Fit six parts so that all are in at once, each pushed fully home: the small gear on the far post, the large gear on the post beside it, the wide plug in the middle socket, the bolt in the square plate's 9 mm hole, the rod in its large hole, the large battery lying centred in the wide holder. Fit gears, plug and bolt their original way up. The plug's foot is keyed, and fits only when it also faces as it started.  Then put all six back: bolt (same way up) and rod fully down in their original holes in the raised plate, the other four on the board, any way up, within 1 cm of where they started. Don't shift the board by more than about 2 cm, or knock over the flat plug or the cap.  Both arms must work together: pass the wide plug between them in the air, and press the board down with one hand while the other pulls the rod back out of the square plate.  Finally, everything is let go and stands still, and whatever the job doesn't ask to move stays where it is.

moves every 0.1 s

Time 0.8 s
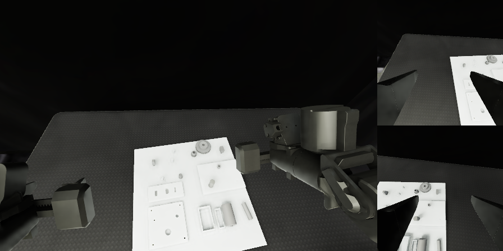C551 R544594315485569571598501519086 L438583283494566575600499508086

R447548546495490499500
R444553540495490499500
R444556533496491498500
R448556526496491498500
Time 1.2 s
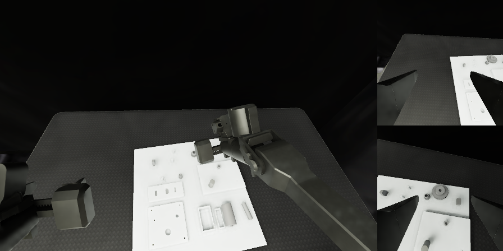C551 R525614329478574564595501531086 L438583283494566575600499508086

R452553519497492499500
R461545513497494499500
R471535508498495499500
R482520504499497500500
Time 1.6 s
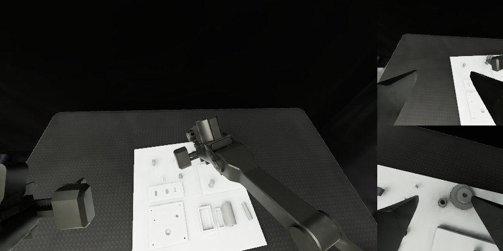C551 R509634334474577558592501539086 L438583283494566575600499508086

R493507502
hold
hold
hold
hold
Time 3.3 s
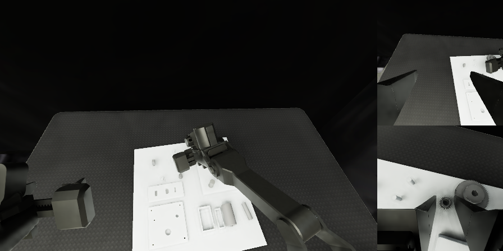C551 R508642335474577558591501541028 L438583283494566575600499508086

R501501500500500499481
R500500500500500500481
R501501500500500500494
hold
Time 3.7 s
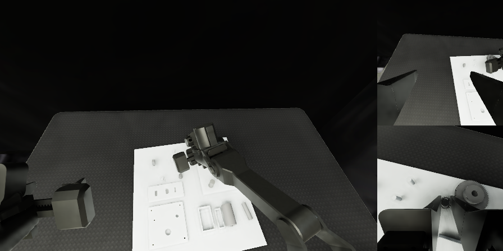C551 R508642335474577558591500541013 L438583283494566575600499508086

hold
hold
R500497500
R500493499
R500490500
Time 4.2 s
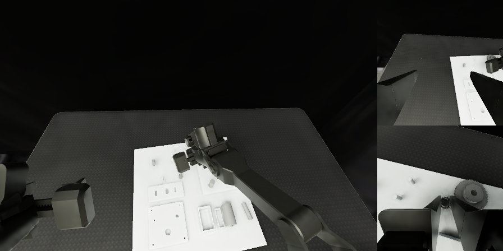C551 R508642335474577558591500541013 L438583283494566575600499508086

R500487500
R499490501
R499495501
R500498501
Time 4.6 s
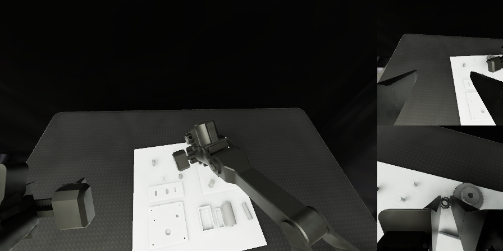C551 R508639335474577558591500541013 L438583283494566575600499508086

hold
hold
R500498501
hold
hold
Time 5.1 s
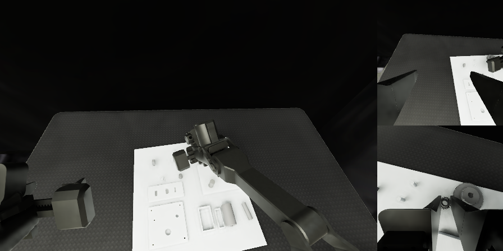C551 R508639335474577558591500541013 L438583283494566575600499508086

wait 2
R496499501500499500500
R485497504500497499500
R471493506500495499500
R462491505500494499500
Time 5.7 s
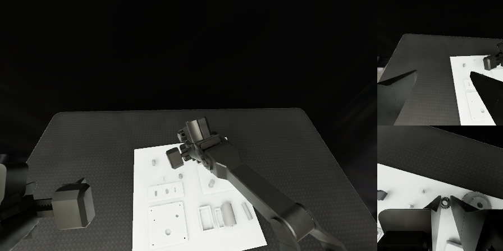C551 R500637337472577557589500545013 L438583283494566575600499508086

R460492503500494500500
R466493501500495500500
R477496499500497499500
R491499499
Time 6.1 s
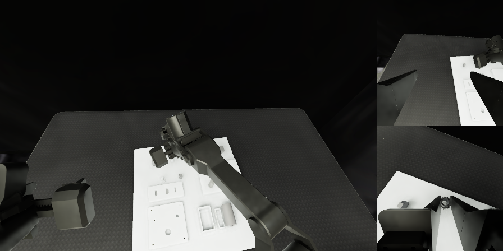C551 R488635337469577555586499550013 L438583283494566575600499508086

hold
hold
hold
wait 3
R499503500
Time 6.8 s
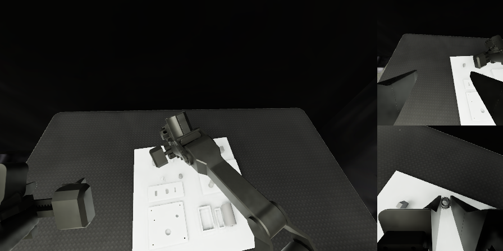C551 R488635338469577555586499550013 L438583283494566575600499508086

R500507500
R501507500
R501506500
R500505500
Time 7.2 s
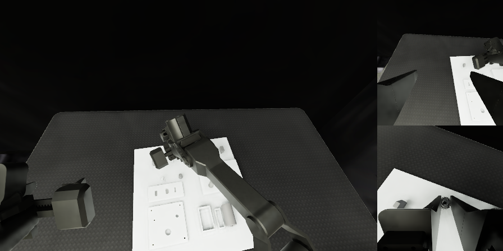C551 R488637338469577555586499550013 L438583283494566575600499508086

R500505501
R500505500
R500504500
R501505500
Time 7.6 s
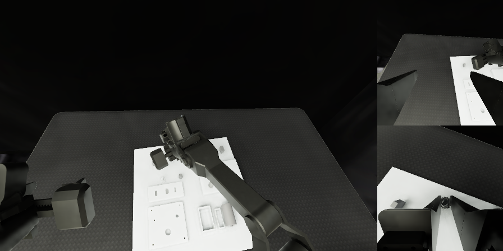C551 R488639338469577555586499550013 L438583283494566575600499508086

R500505500
R500504500
R500505500
R500505500
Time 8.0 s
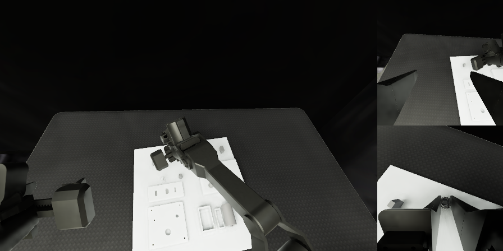C551 R488641338469577555586499550013 L438583283494566575600499508086

R500505500
R500505500
R501504500
R500504500
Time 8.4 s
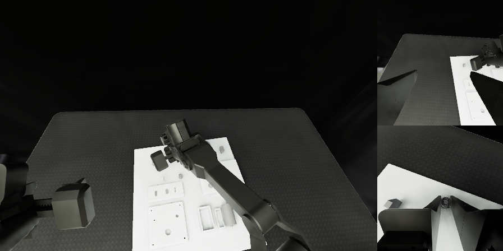C551 R488642338469577555586499550013 L438583283494566575600499508086

R500502500
hold
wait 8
R500500499500500500515
R500499499500500500515
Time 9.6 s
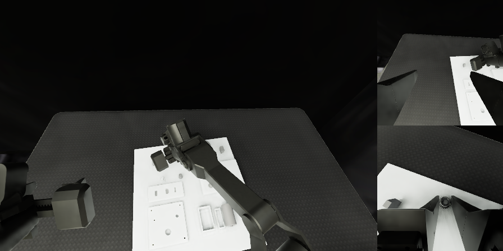C551 R488643338469578555587499550025 L438583283494566575600499508086

R501499500500500500508
R499497501
R499491501
R500484500
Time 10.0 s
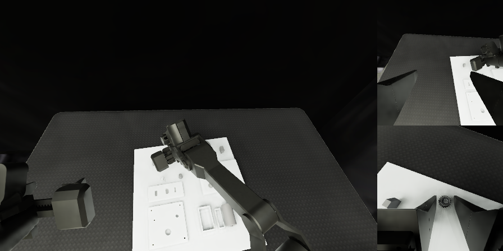C551 R489642338469578555587499550028 L438583283494566575600499508086

R500481500
R500485500
R499486501501500501517
R500485501501500500517
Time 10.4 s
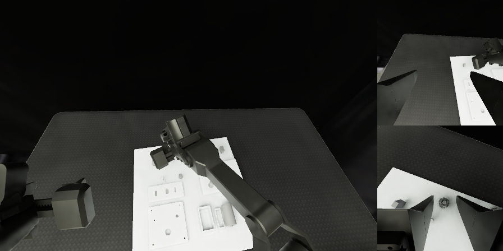C551 R489638338469578555587499550036 L438583283494566575600499508086

R500488501501500500508
R500493500
R499497500
R499496501
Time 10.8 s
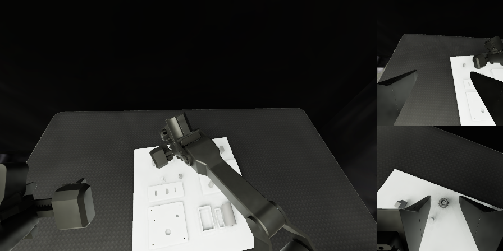C551 R489636338469578555587499550045 L438583283494566575600499508086

R500497501
R500497501
hold
R499498500
hold
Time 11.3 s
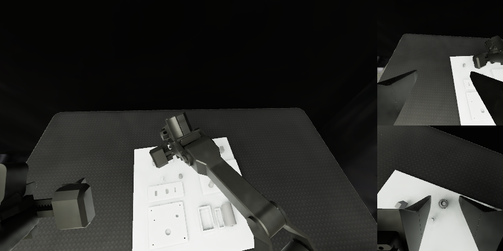C551 R488636338469577555587499550045 L438583283494566575600499508086

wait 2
R531500509497505499500
R588505521492516498500
R605506522491519498500
R561505511495512499500
